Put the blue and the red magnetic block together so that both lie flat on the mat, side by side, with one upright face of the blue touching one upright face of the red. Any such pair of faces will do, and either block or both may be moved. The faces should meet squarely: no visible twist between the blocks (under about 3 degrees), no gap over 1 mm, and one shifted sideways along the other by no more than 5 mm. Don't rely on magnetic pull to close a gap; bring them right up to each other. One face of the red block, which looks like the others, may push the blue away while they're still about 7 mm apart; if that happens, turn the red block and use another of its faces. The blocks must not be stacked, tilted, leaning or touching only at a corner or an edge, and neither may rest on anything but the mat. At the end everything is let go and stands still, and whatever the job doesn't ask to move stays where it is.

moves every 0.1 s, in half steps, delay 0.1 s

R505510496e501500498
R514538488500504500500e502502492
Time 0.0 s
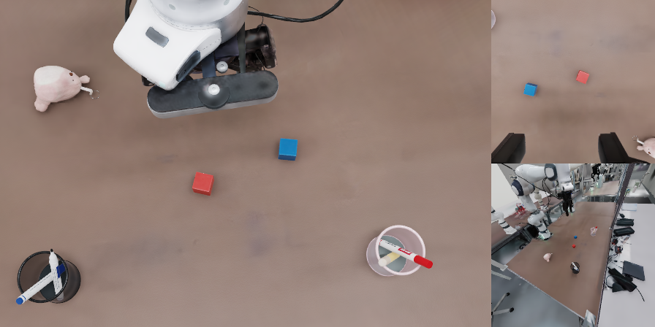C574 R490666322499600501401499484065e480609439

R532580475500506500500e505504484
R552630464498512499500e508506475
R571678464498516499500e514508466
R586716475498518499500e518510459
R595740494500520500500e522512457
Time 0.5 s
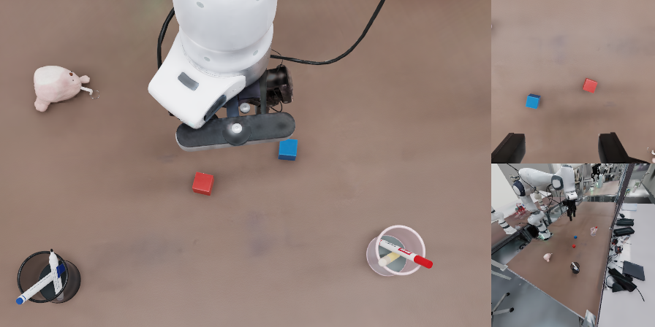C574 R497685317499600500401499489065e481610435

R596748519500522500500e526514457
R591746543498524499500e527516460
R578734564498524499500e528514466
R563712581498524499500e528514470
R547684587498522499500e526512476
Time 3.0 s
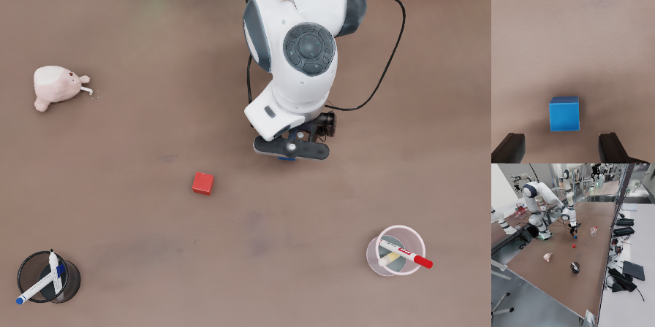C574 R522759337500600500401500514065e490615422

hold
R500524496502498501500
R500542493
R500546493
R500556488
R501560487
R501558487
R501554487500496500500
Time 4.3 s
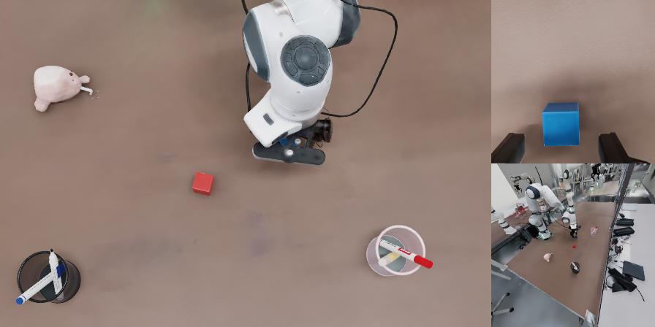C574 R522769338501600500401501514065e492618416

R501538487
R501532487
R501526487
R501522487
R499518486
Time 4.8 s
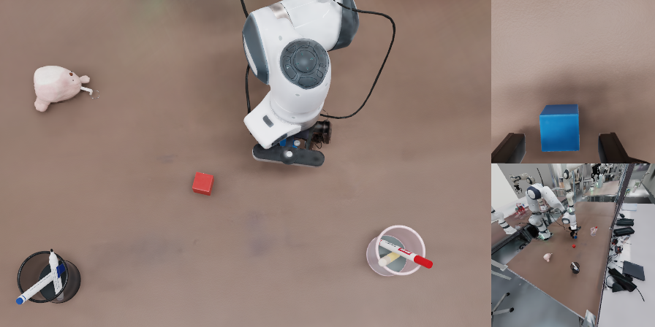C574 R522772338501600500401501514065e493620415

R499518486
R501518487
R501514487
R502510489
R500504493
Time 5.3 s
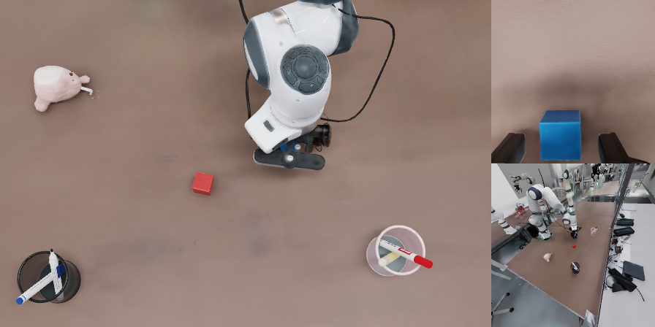C574 R522774336500600500401500512065e494621413

hold
R497494501
R498494503
R499494506
R499494506
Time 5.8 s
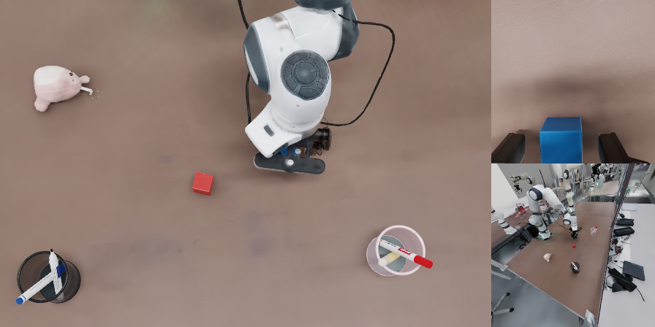C574 R522775335500600500401500512065e494622412

R499494506
R499494506
R499494506
R499494506
R500494507
R500494507
R499494506
R499496506
R498498503
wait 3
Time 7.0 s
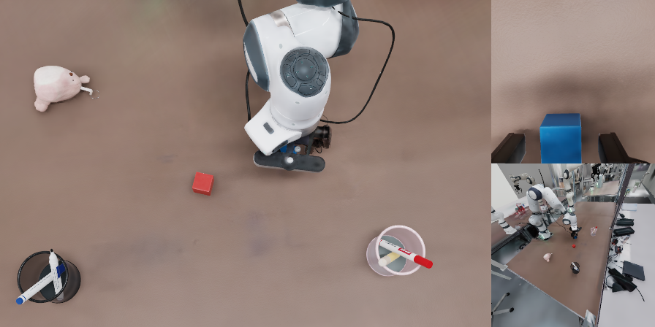C574 R522774336501600500401501512065e494621412

hold
R500500500502500501460
R500500500502500501460
R500500500502500501460
R500500500502500501460
R500500500501500503461
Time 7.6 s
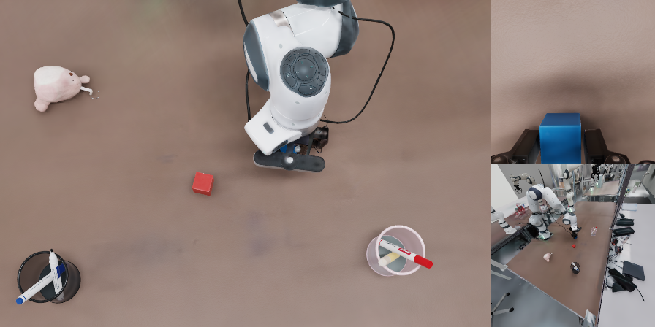C574 R522774336500600500401500512038e493621412

R499502497499500502465
R499500497499500502465
R501500498500500500465
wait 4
R495476497
R490452497500502500490
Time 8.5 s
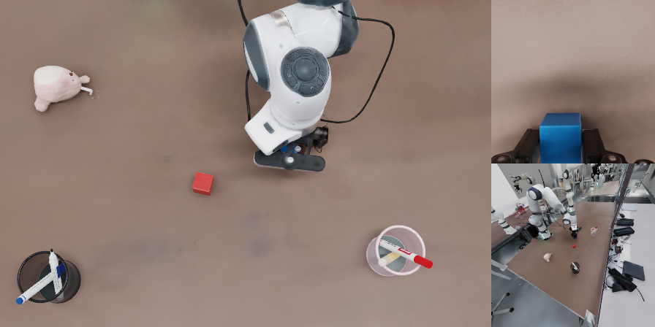C574 R522774336500600500401500511036e493621413

R464428494500506500490
R438410490500508500490
R415418490498510499490
R402434492498508499490
R414458499
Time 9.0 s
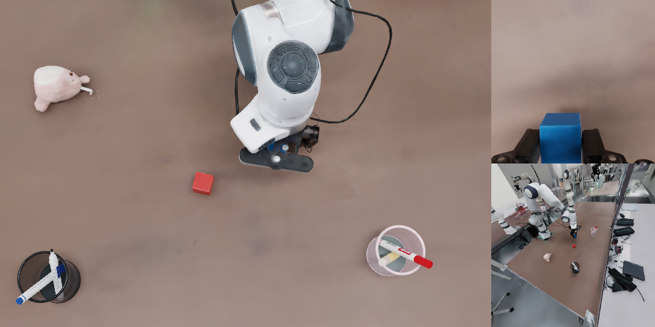C574 R514762334499600501401499516036e489617419

R414478504498504499490
R416490503498504499490
R425494504499504497490
R426498502499504497490
R433500502
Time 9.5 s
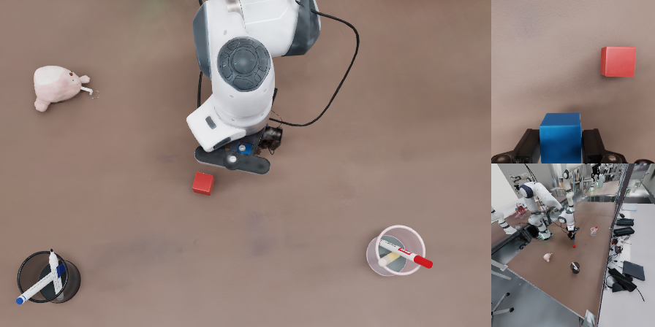C574 R498758332499600501402499521036e484614422

R443500501499502497490
R452502501
R464502501499502497490
R473504502
R477506503
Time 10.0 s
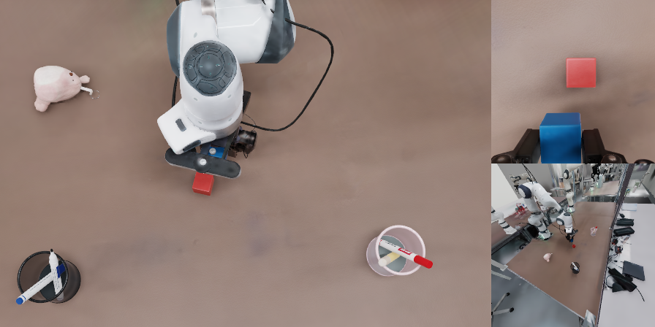C574 R487758331498600501403498523036e482614422

R480508502
R480510502
R481512500
R481514500498500496490
R487514499
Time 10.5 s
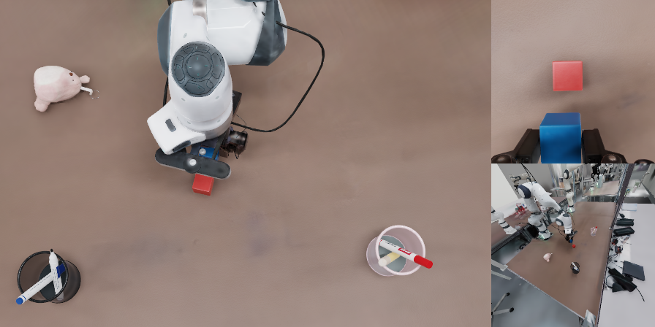C574 R483759331498600501403498524036e481614422

R493514500
R497512498
R500512496
R500512496
R500512496
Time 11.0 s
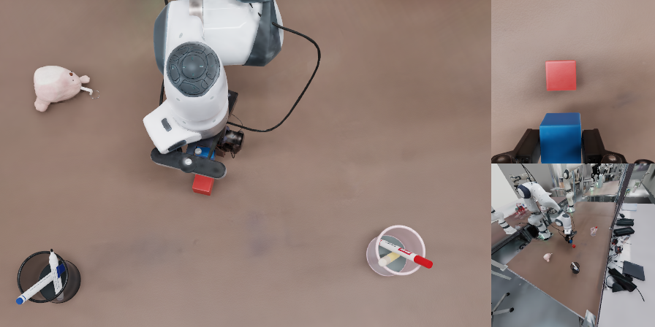C574 R482759332498600501403498524036e481614422

R500510496
R500510496
R500508496
R502506497
R502504497
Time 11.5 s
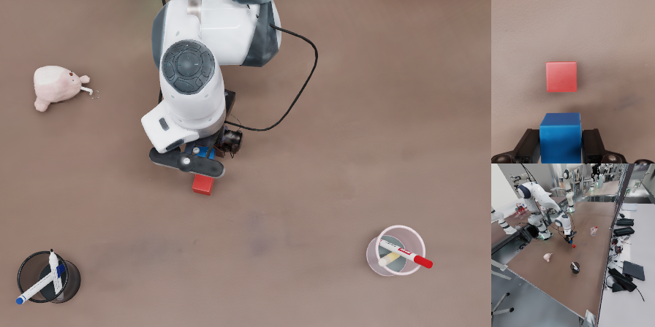C574 R482760331500600500403500524036e481615422

hold
hold
hold
R502498497
R502498497
R502498497
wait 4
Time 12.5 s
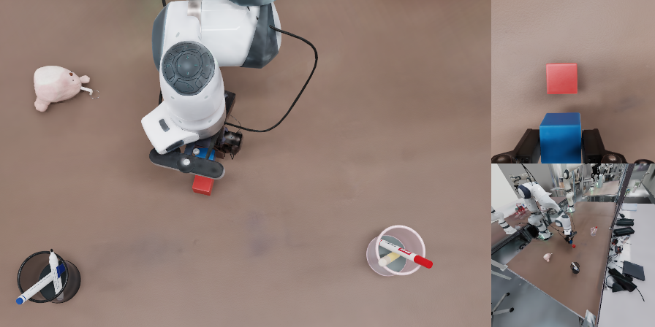C574 R482760331500600499403500524036e481615420

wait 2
R502522501
R503542499
R503560499
R500568496
R500558496
R498546492
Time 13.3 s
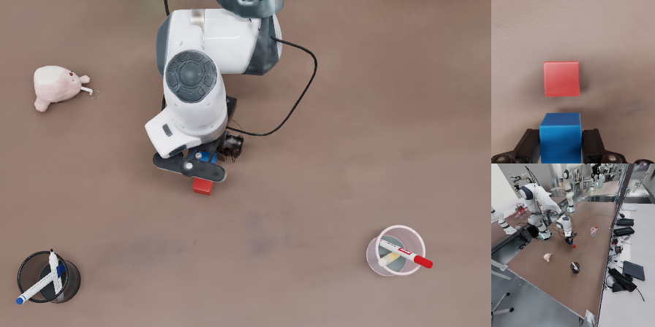C574 R483769332500600501403500524036e482618416

R498534487
R497520489
R497510489
R499504490
R497500489
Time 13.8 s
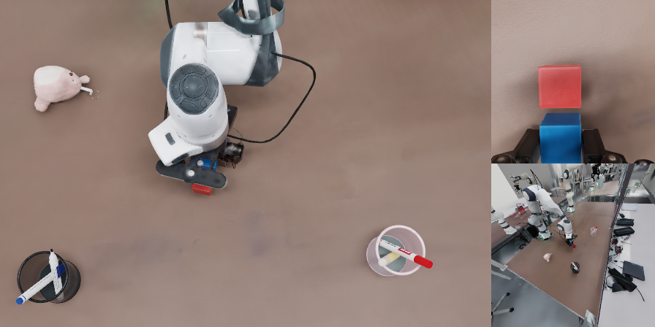C574 R483774330499600501403499524036e483620411

R496498491
R496498491
R495500492
R495502492
R495502492
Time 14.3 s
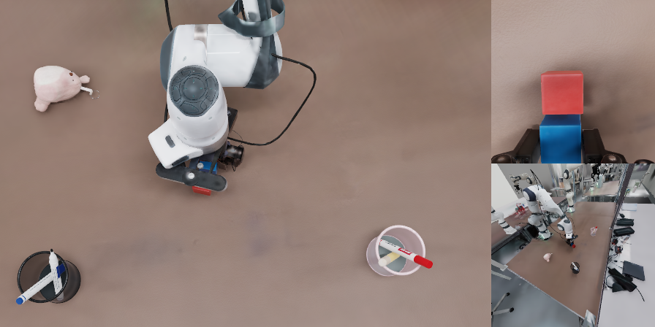C574 R483773329499600500403499524036e483621411

R494502491
R494502491
R492504493
R492504493
R492504493
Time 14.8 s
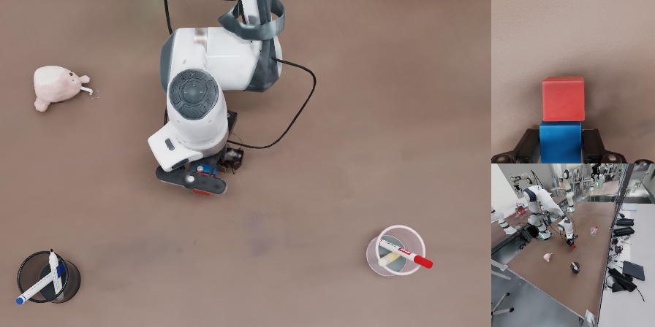C574 R482774327499600500403500524036e483621410

R492504493
R494504491
R494506491
R494506494
R493506496
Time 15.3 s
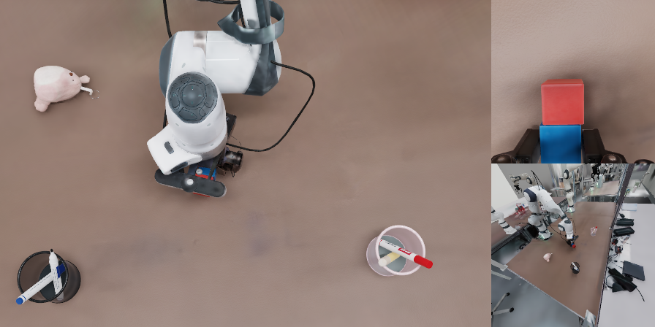C574 R482774326499600499403500524036e483622409

R494506499
R494506499
R494506499
R494506499
R496506500
R496506500
R496506500
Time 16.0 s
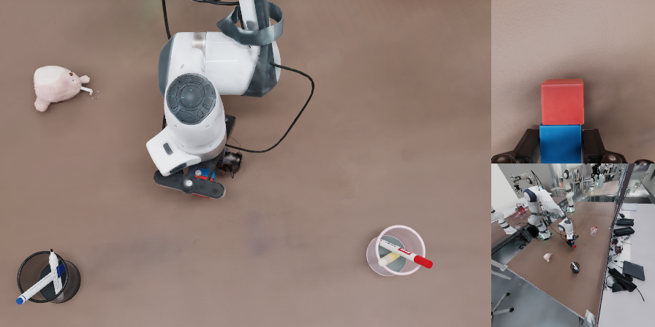C574 R482774326500600499403500524036e482622409

R497506501
R496504500503500499530
R497504498503500499530
R497504498502500501530
R496504500502500501524
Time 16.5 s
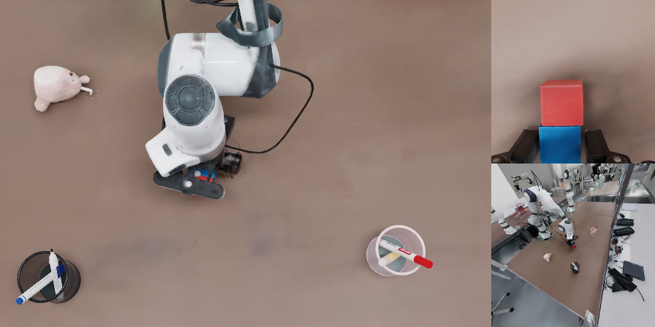C574 R482774325500600500403500524046e482622408

R499482502500500500514
R501460503
R501424503
R500392507
R500364512
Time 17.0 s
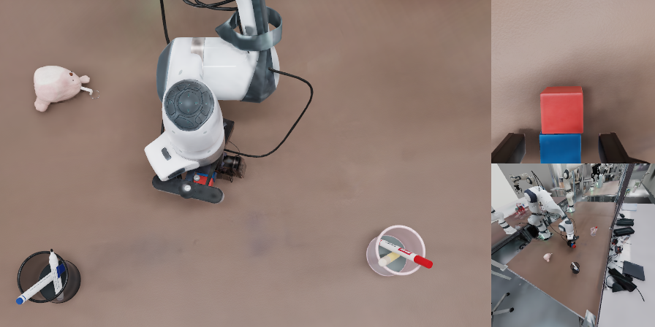C574 R481773323500600500403500524065e482622409

R499348518
R495380523
R492420525
R491458527
R490484529501498505500
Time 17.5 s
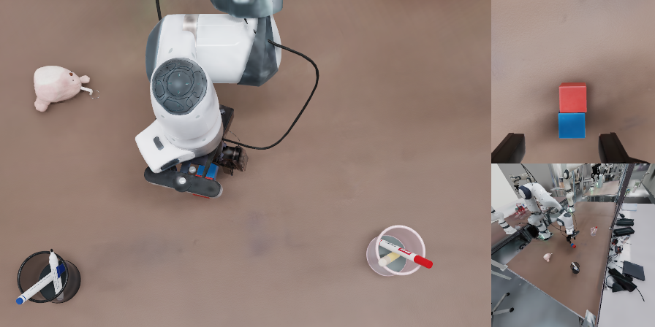C574 R483754322503600499403503524065e481616419

R490492529503498507500
R489490526503498507500
R492486521
R498484515
R501484510
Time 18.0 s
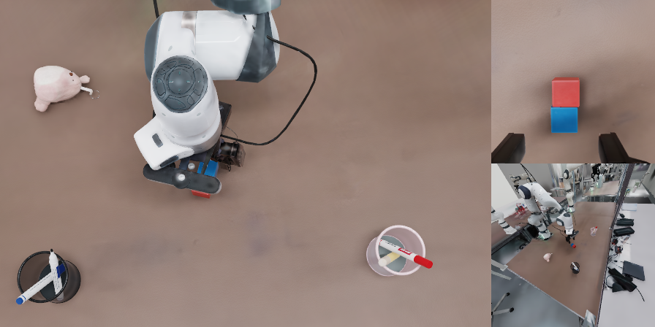C574 R481754324500600501403500523065e480615420

R505488508
R503494502
hold
R499504497
R498506496
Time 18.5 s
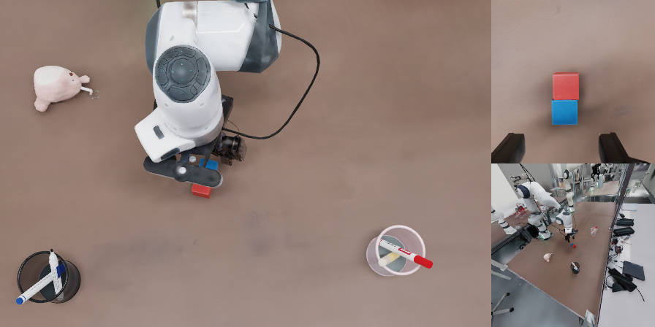C574 R481752326500600500403500524065e480614423

R498506496
R500506496
R500506496
R500506496
R500506496
R500506496
R500506496
R500504496
R500504496
R500502493
R500500493
R500498493
R500498493
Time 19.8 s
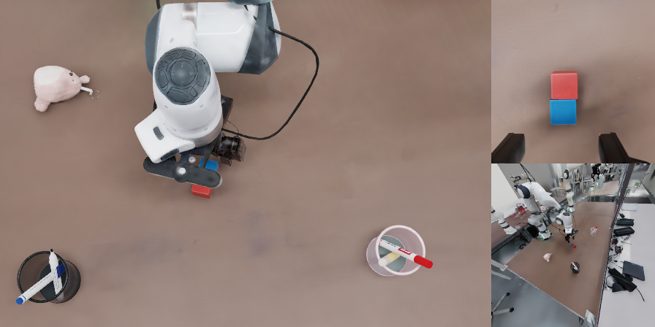C574 R481753326500600501403499524065e480614422

R500500496
hold
hold
hold
hold
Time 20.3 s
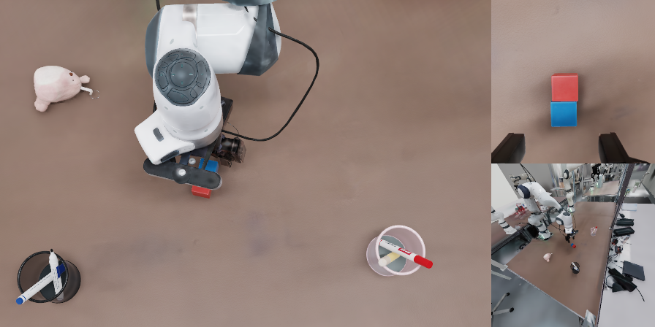C574 R481753325500600501403499524065e480614422

hold
hold
hold
hold
hold
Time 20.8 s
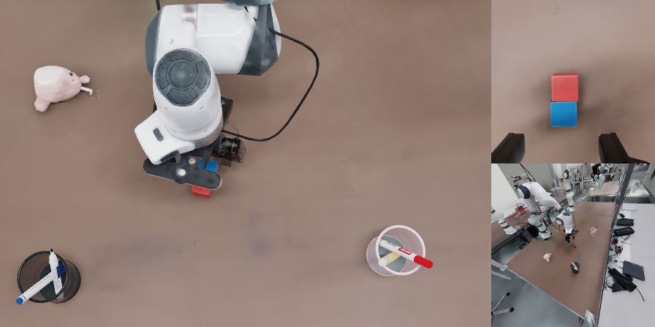C574 R481753325500600501403499524065e480614422

hold
hold
hold
hold
hold
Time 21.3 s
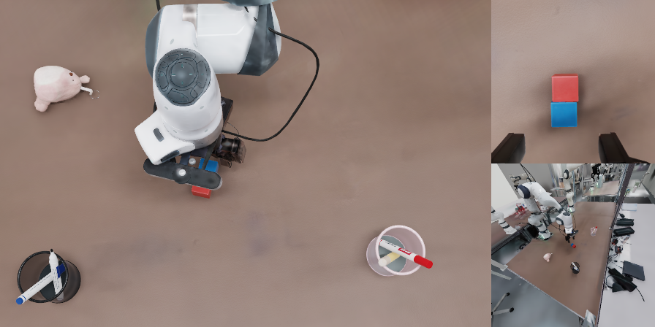C574 R481753325500600501403500524065e480614422

done
